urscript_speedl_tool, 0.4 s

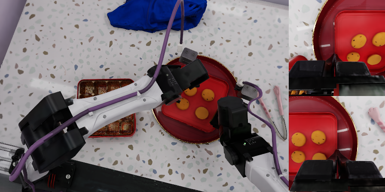R 256 708 101, 26 75 61, 92 -1 -38, 2. L 84 703 169, 16 91 38, 93 0 -38, 2. Camera 735, 1 98 21, 100 -1 0

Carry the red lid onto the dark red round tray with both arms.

speedl(in_tool([0.019, 0.000, -0.019, -0.01, 0.02, 0.01]), a=5) # right
rq_move(182) # right
speedl(in_tool([0.009, 0.002, -0.024, -0.01, 0.02, -0.01]), a=5) # left
rq_move(205) # left
